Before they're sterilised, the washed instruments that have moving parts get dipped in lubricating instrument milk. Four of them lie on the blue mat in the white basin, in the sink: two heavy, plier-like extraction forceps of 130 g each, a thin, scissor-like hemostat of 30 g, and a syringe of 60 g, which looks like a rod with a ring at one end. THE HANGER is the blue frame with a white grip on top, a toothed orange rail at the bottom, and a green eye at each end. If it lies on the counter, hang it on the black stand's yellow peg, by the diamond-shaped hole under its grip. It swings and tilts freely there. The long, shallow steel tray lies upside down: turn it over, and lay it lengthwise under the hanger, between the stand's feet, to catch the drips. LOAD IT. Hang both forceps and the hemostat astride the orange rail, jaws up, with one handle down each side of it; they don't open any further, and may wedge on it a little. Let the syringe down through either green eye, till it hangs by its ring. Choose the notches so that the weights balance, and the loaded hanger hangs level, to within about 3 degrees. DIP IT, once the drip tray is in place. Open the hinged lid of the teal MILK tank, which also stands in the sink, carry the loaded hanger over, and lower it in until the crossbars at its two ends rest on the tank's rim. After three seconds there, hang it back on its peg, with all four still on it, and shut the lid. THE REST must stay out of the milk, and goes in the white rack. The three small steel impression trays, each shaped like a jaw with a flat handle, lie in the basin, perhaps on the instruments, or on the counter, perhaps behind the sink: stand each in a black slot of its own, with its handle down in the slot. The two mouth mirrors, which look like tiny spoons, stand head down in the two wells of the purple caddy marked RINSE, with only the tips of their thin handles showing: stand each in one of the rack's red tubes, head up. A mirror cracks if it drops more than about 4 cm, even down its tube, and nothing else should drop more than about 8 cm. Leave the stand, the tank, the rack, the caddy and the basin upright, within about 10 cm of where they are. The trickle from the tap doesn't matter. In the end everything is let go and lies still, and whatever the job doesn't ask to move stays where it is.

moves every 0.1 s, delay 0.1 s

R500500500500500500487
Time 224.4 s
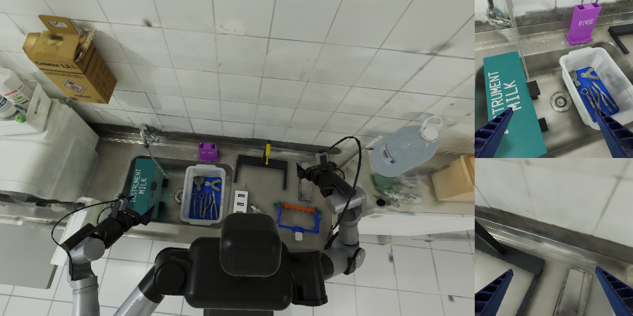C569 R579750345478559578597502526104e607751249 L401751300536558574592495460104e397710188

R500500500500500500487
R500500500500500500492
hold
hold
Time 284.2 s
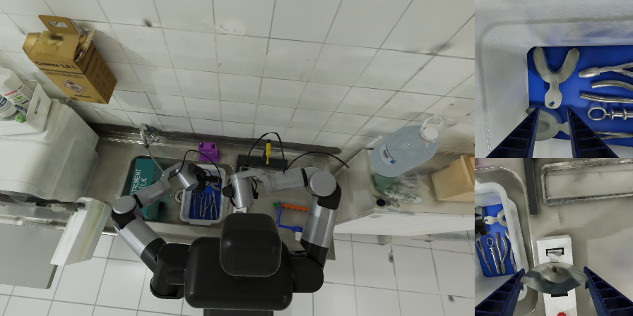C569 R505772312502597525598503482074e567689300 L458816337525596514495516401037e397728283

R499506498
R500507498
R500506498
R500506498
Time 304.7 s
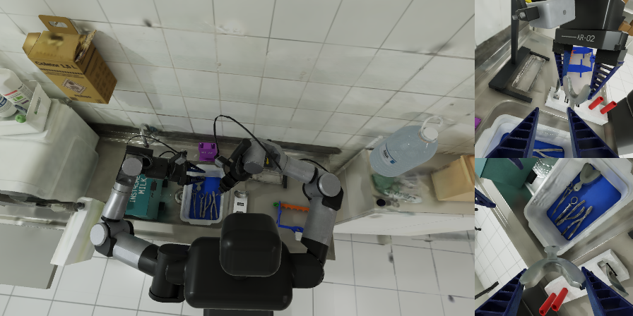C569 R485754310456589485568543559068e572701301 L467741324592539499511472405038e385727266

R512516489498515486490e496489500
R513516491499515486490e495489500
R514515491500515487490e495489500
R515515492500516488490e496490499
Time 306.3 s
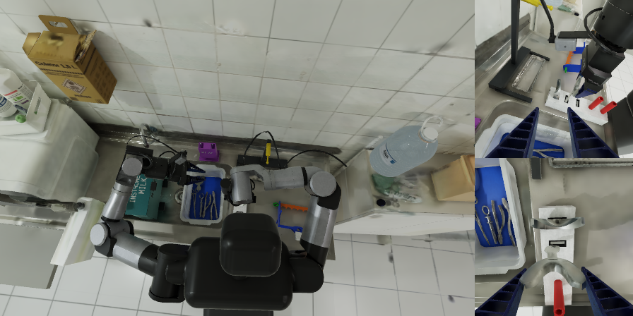C569 R503769302500600507599501489068e566688300 L467741324592539499511472405038e385727266

R503501500e501500500
R502501500
R502501500
R502501500
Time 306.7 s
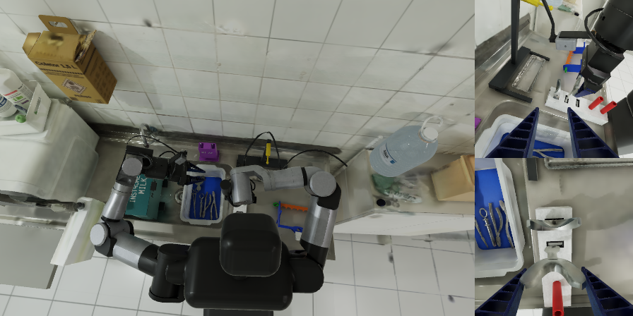C569 R504770302501600508599500488068e566688300 L467741324592539499511472405038e385727266

R502501500
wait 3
R501502499
R501504498
R500505497
R500504498
R499505498
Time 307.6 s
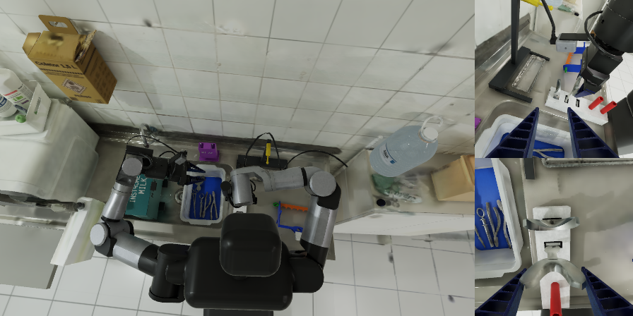C569 R504771302501600508599500488068e567689300 L467741324592539499511472405038e385727266

R499506499
R499507499
R500505499
R500505499
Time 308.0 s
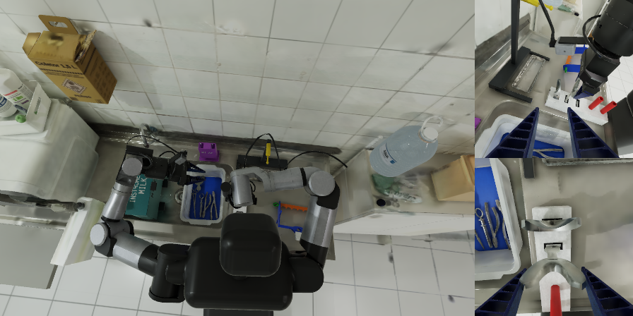C569 R504773301501600508599500488068e566690301 L467740324592539499511472405038e385727266

R499506500
R499507499
R499505499
R499505499
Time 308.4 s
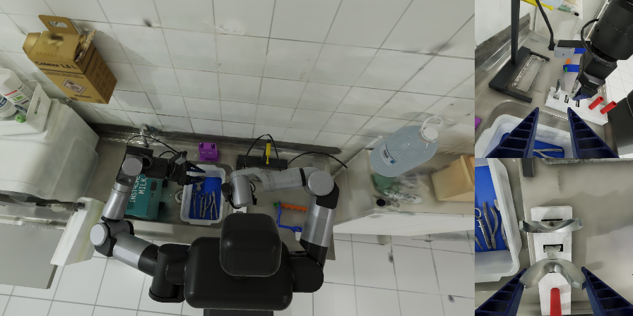C569 R504775302501600508599500488068e566691301 L467740324592539499511472405038e385727266

R499506499
R500507499
R500505499
R499505499
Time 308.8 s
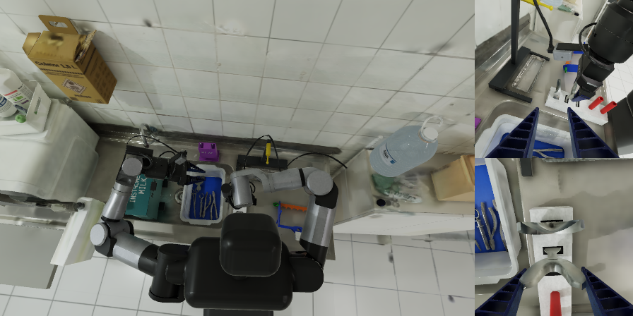C569 R504777302501600508599500488068e566692301 L467740324592539499511472405038e385727266

R499506499
R499506499
R499505499
R499503500
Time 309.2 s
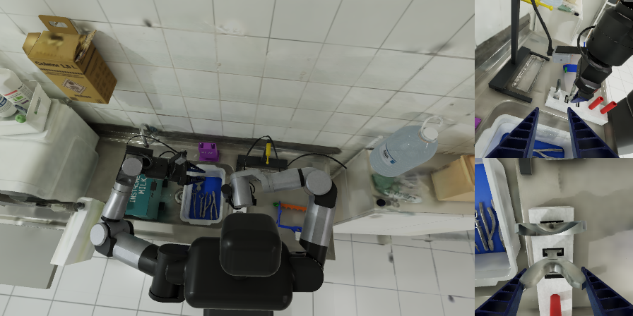C569 R504779302501600508599500488068e566693302 L467740324592539499511472405038e385727266

hold
hold
hold
R499501499500501500518
R500500499500501500518
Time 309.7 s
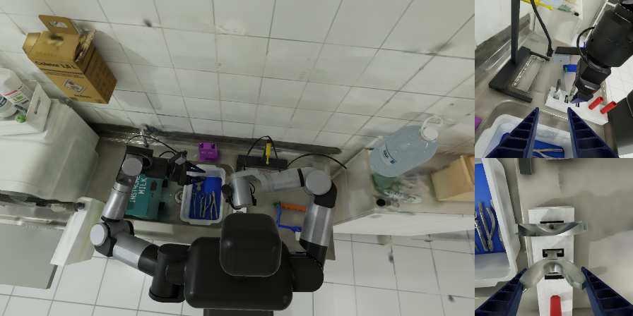C569 R504780302501600508599500488070e566693302 L467740324592539499511472405038e385727266

R500500500500500500515
hold
hold
hold
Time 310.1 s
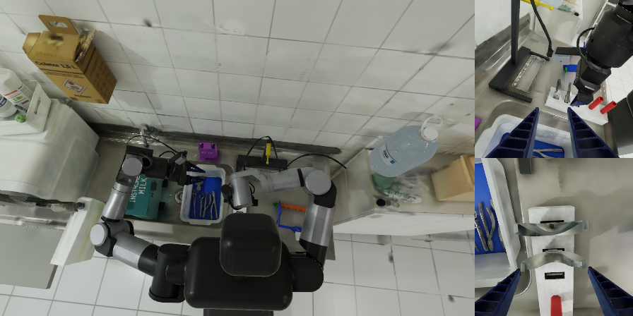C569 R504780301501600508599500488085e566692301 L467740324592539499511472405038e385727266

hold
R500485500
R500470499
R498461502501500501508
R499462502501500501508
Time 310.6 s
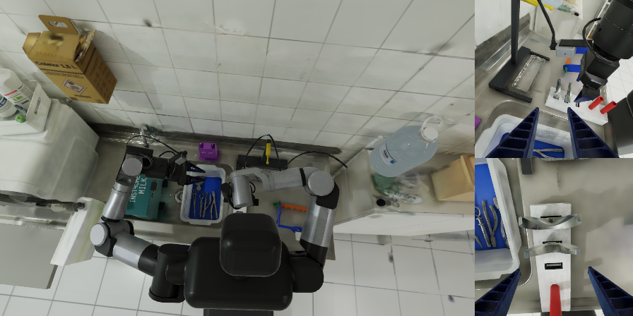C569 R504770300501600507599500488088e566689300 L467740324592539499511472405038e385727266

R499477502
R499492502
hold
hold
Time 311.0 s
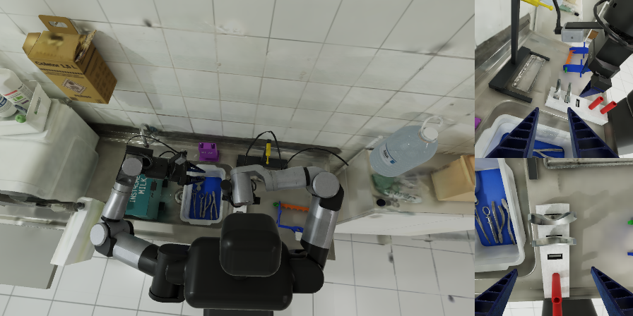C569 R504765301500600508599500488092e570685298 L467740324592539499511472405038e385727266

R510496501e509497497
R531489501e529492490
R546484499e544489482
R538487497e536492483
R517495497e515497492
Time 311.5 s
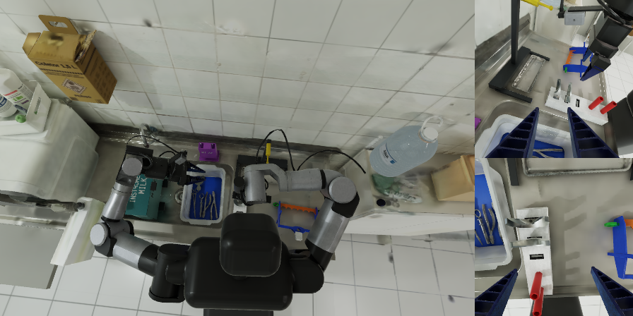C569 R518760301501600508599500487092e579682295 L467740324592539499511472405038e385727266

R504500498
hold
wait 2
L500501500e500499500
L501505500498499502500e500500501
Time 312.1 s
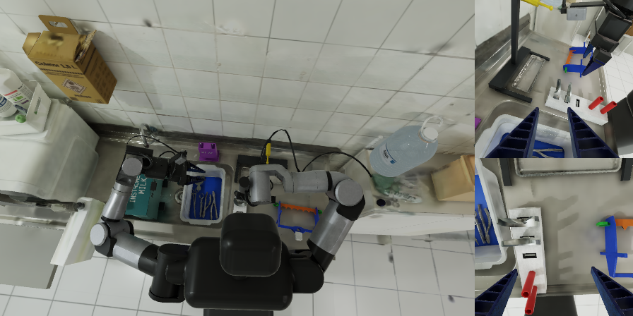C569 R519759301501600508599500488092e582682293 L467740324592539499511472405038e385728266

L502512499495498504500e501501502
L503519498493498506500e502502504
L503524497491498508500e503502505
L504528496489497509500e504502506
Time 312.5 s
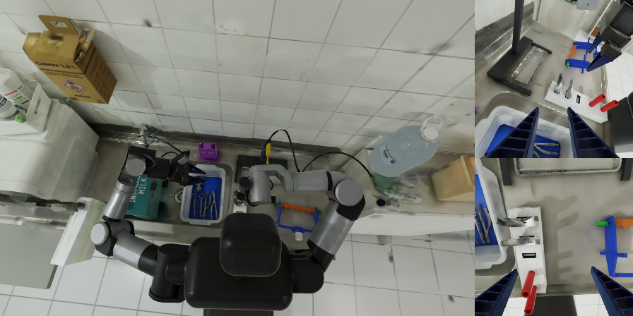C569 R519760301501600508599500488092e582682293 L467748324589546498517463409038e386728267

L504532495488496511500e505503507
L503536494487496513500e505504508
L502538493486495514500e506503508
L500541493486493515500e506503508
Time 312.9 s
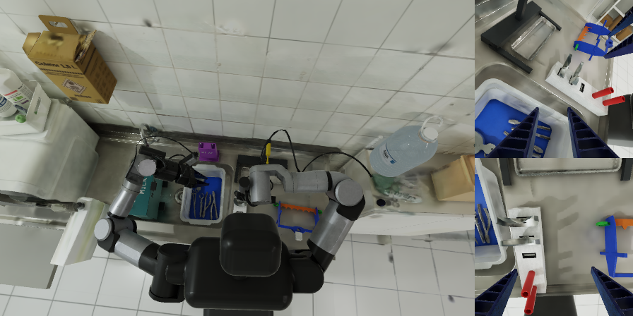C569 R519760301501600508599500488092e582682293 L468763322579561494532450419038e388729270

L499542493487492516500e506504508
L497543492487491518500e507504509
L496542492488491519500e508504510
L494541493490490519500e508503510
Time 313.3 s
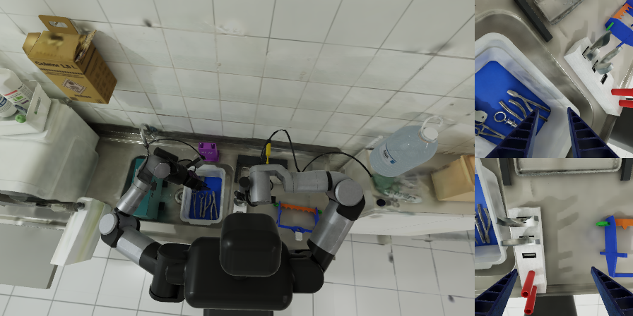C569 R519760301501600508599500488092e582682293 L466781320562578491557448437038e390731273

L492539495491489519500e508503510
L490538496493488519500e509503510
L489535498495487519500e509503510
L488532498497487519500e509502510
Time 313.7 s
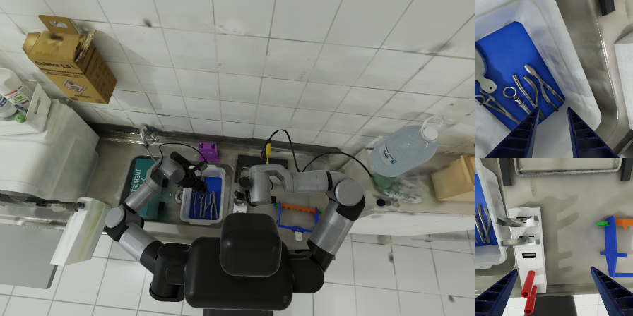C569 R519760301501600508599500488092e582682293 L461795319543590492578459453038e393732277

L488529500499487518500e509502510
L488526502501487518500e509502510
L488523504503488517500e509501510
L489519506505488515500e509501509
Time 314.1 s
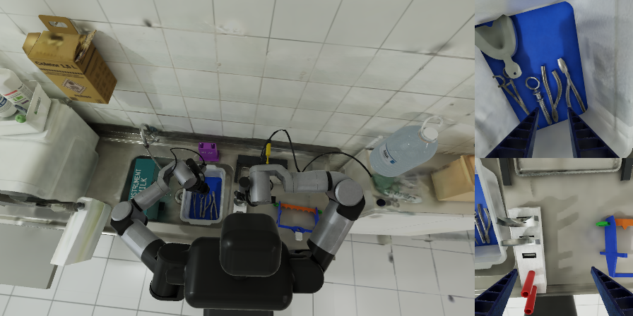C569 R519760301501600508599500488092e582682293 L455808320515599499596485475038e397733281

L489516508507488513500e508501508
L491513509508489512500e508500508
L492511509508491510500e508500508
L493508509508492509500e508500507
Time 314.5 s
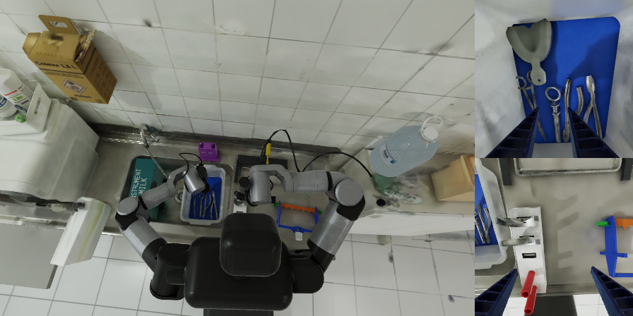C569 R519760301501600508599500488092e582682293 L450814325497599511600504492038e400733284

L494506509508492508500e507500506
L497504509508493506500e507500506
L497502508508494504500e505499505
L498501507507495504500e504499504
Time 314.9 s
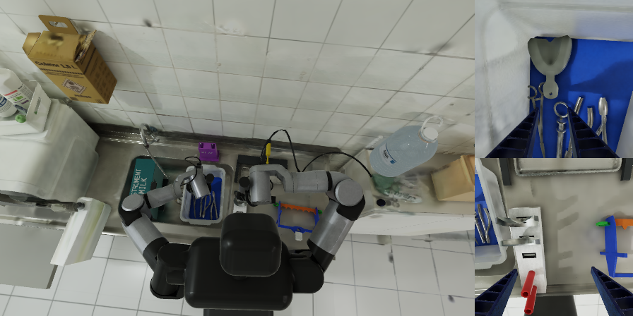C569 R519760301501600508599500488092e582682293 L448816329486597522599514506038e403733286

L499501506505497503500e504500504
L501501504504498502500e503500502
L500500503503499501500e501500501
Le500500500
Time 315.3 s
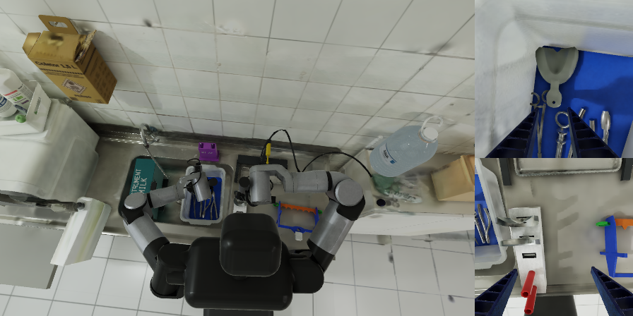C569 R519760301501600508599500488092e582682293 L447816330482595527598516510038e404733287

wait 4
L500501500
L499502501
L499503501
L498504501
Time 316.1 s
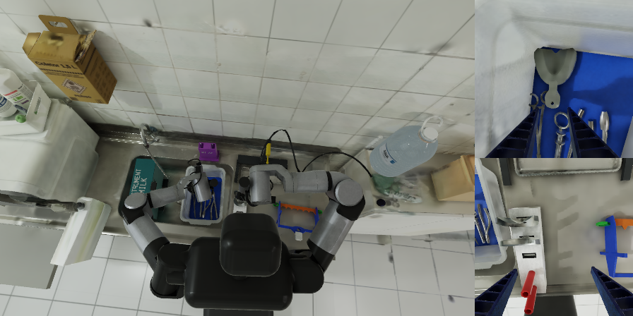C569 R519760301501600508599500488092e582682293 L447817331482594527598516510038e404733287

L499504500
L500503500
L500503500
L499504501
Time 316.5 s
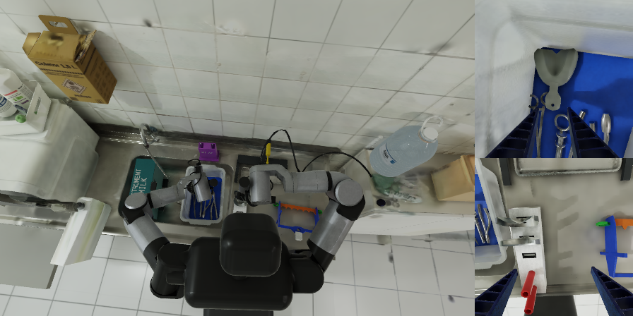C569 R519760301501600508599500488092e582682293 L447818331482594528598516510038e404734287

L499504501
L499504500
L499504500
L499503500
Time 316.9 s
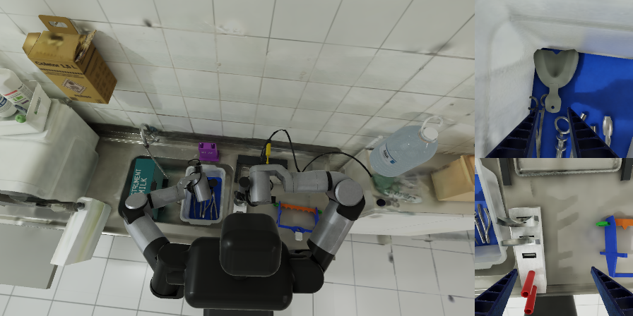C569 R519760301501600508599500488092e582682293 L447819331482594527598516510038e404734287

L499503501
L499504501
L499504500
L499504500
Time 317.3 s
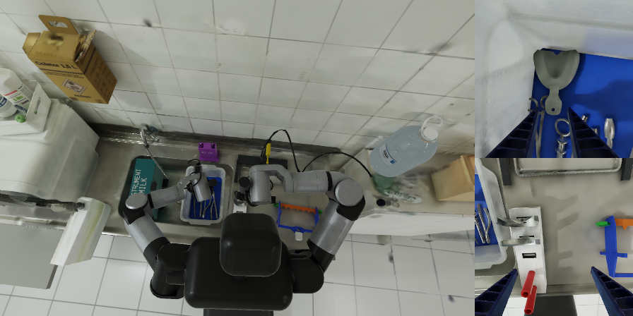C569 R519760301501600508599500488092e582682293 L447820332482594527598516510038e404735287

L499504501
L499503500
L500503500
L500504500
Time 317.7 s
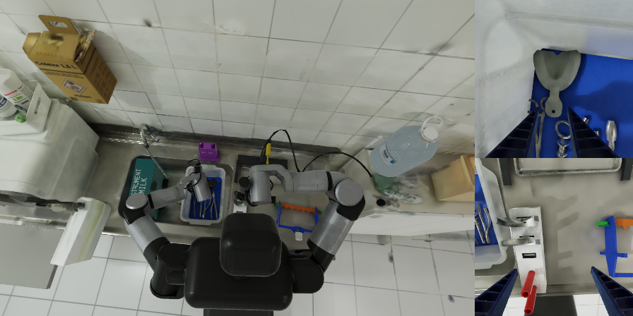C569 R519760301501600508599500488092e582682293 L446821332482594527598516510038e405735287

L499504501
L499504501
L499504501
L499503500
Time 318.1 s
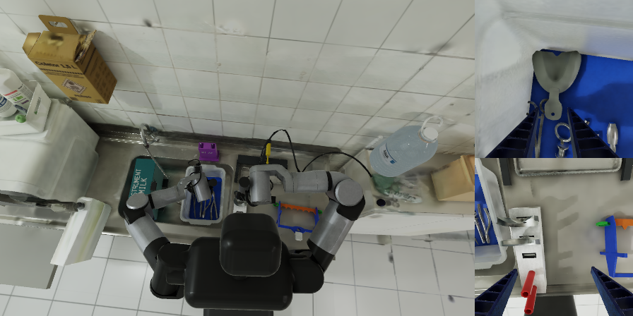C569 R519760301501600508599500488092e582682293 L446822332482594527598516510038e405735287

L499503500
L499503500
L499504500
L499504501
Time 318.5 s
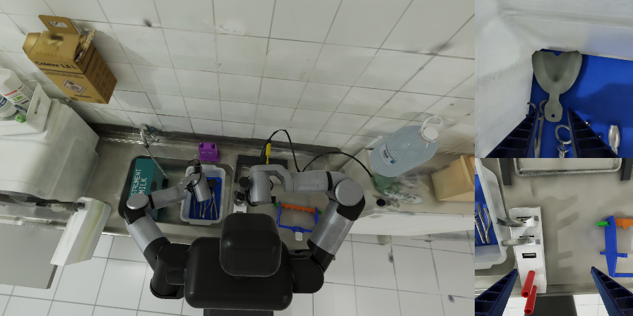C569 R519760301501600508599500488092e582682293 L446823332482594527598516510038e405736286

L499504501
L499503500
L500502500
hold
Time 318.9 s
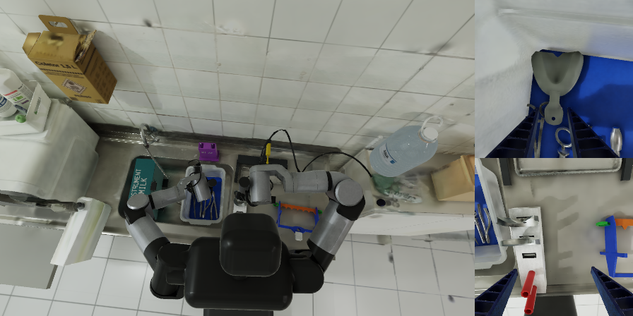C569 R519760301501600508599500488092e582682293 L446824333482594527598516510038e405736286

hold
hold
L500501500500501500462
L500500500500501500462
L500500499500500500476
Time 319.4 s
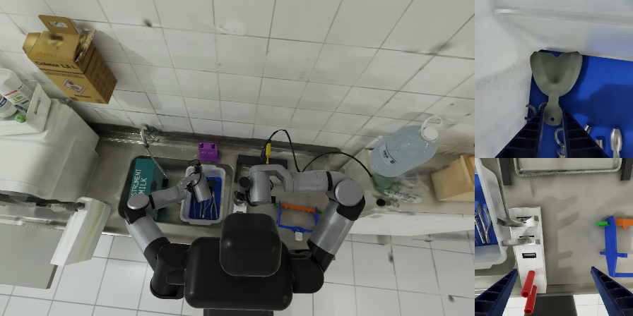C569 R519760301501600508599500488092e582682293 L446824333482594528598516509022e405736286

L499500499500500500479
L499500500500500500479
L500500500500500500479
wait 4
L501487498
L503475497
L504463500
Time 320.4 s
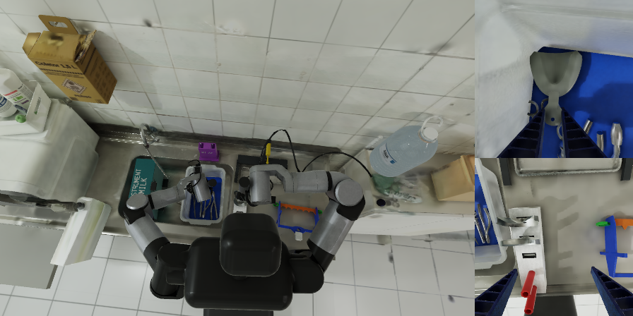C569 R519760301501600508599500488092e582682293 L446820331481594527598517510022e404734287

L504459499
L503455501
L503452501
L502450502
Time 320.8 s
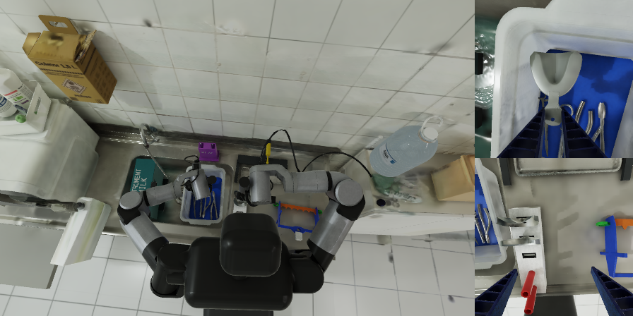C569 R519760301501600508599500488092e582682293 L447802331481595526598517510022e402726288

L502450501e497465506
L502469502e498475505
L501489503
hold
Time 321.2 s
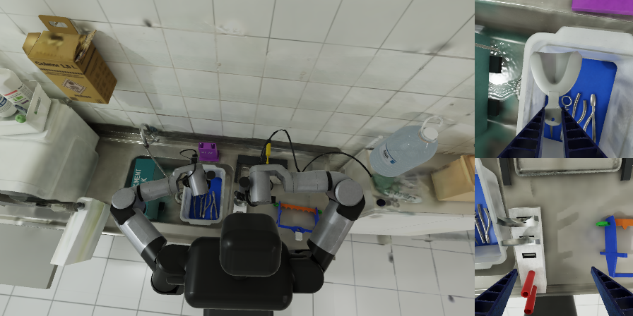C569 R519760301501600508599500488092e582682293 L447789331482594528598516510022e401717290

hold
Le500500500
L502500497498502499490e499501499
L504500496497504499490e499501499
L505499496497506498490e498502498
L507499494495508497490e497503497
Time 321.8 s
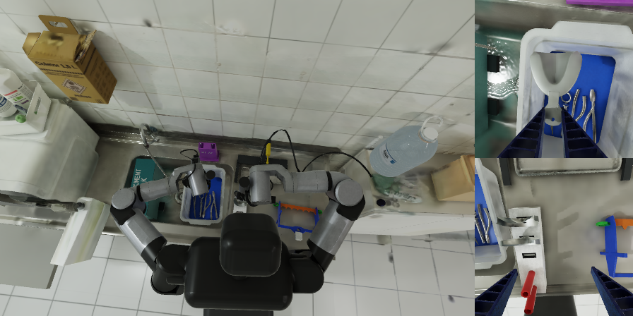C569 R519760301501600508599500488092e582682293 L449789329485596525599515503022e401718289

L508498492494510496490e496503496
L509497492495511495490e496503496
L510496491495513494490e495504495
L512495490494515494490e496505495
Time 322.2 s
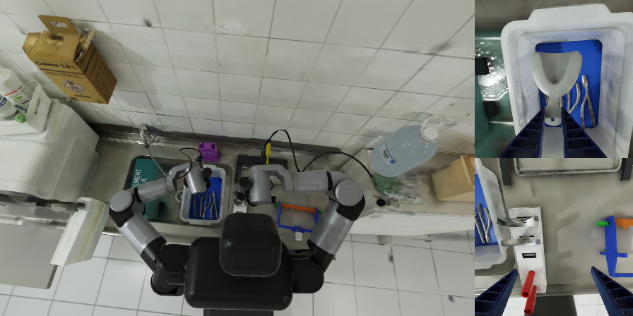C569 R519760301501600508599500488092e582682293 L452789325495598518598508484022e399719288

L513493490494516493490e496505495
L514491490495517492490e495505494
L514490490495518491490e494504493
L514488490496519490490e494504492
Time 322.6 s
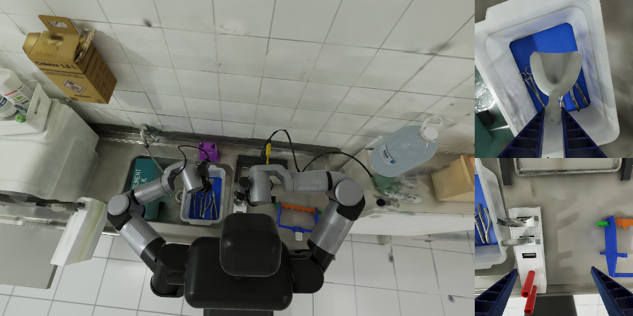C569 R519760301501600508599500488092e582682293 L459785320510599509591495458022e397721286

L513486491498519489490e493505491
L513485491499519488490e492505491
L513483491500520487490e493505491
L512481491501520487490e493504491
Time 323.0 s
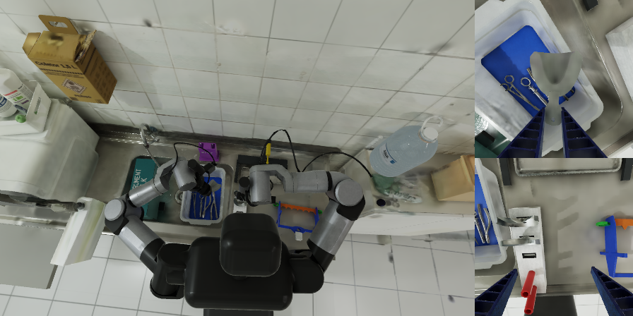C569 R519760301501600508599500488092e582682293 L465779316528596501571480433022e395723282

L511480492503519487490e494504491
L511479494504519487490e494504491
L510478494505519487490e494503491
L508477495506518487490e494503491
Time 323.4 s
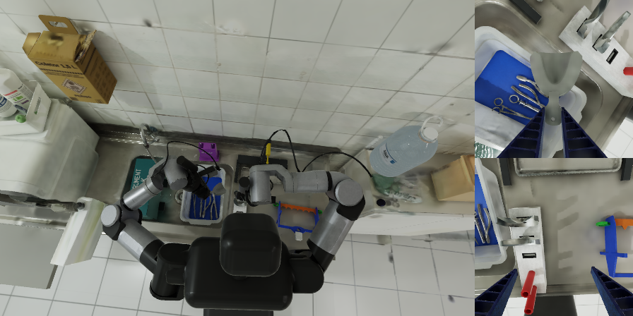C569 R519760301501600508599500488092e582682293 L470771312545589494543473414022e392725279

L507477495507517487490e493503490
L506477496508516487490e494503490
L505477497509515487490e494503490
L504478497509513488490e494502491
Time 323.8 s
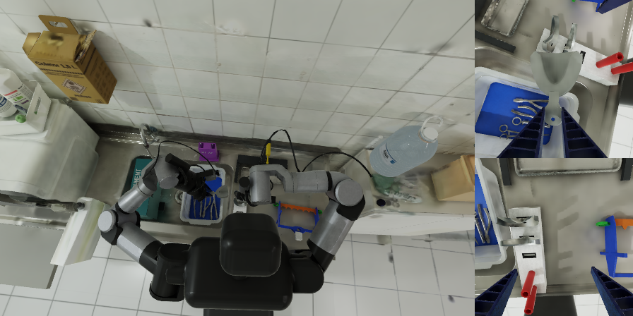C569 R519760301501600508599500488092e582682293 L473761309559580490514478403022e390726275

L503479497509512489490e495502492
L502480498509511491490e496501493
L501482498508509492490e496501494
L501484499508508492490e496501494
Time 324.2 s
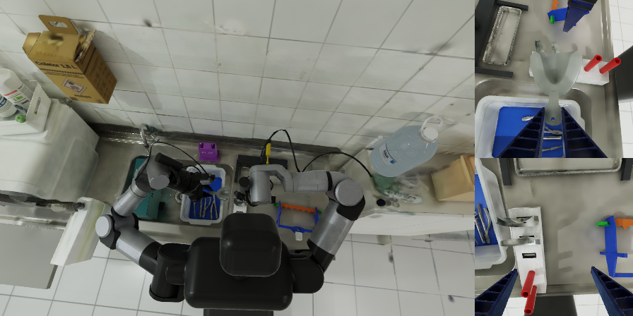C569 R519760301501600508599500488092e582682293 L474753307568572489495490401022e388727272

L500487499507507493490e497501494
L500489499505505495490e498500496
L500492500503503496490e498500497
L500495501502501498490e499500498
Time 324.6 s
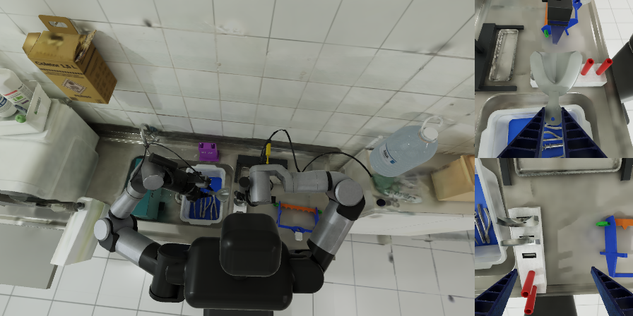C569 R519760301501600508599500488092e582682293 L474749306573568488485499401022e387727271

L499498502e499500499
hold
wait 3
R499500500499499500500e500501500
R496501500499497502500e502502500
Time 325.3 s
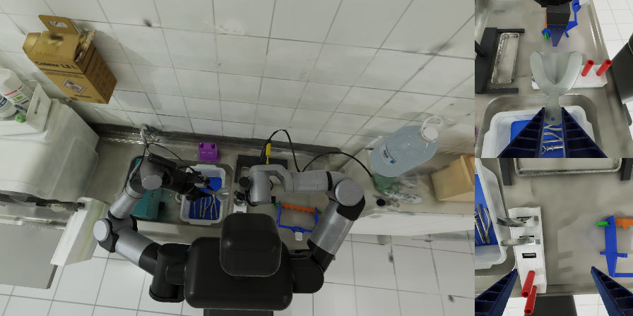C569 R519760301501600507599500488092e582682293 L474748307573567489486499401022e387727270

R492502499499494505500e505505499
R488503498499491508500e509507498
R486503497499488510500e512509498
R483503497500485513500e515511497
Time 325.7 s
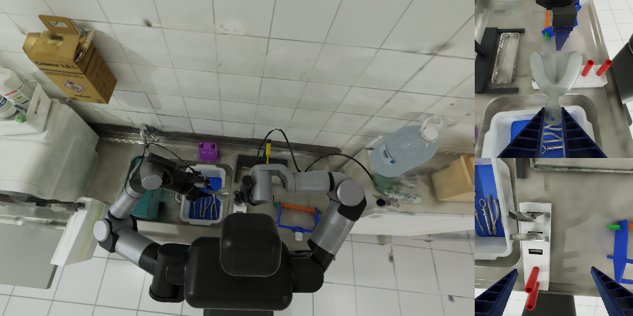C569 R515760300492599506600508499092e584684293 L474748307573567489486499401022e387727270

R481502497501484515500e517513495
R480500497503483515500e517514495
R479498498505482516500e517514494
R478495498506481517500e519514492
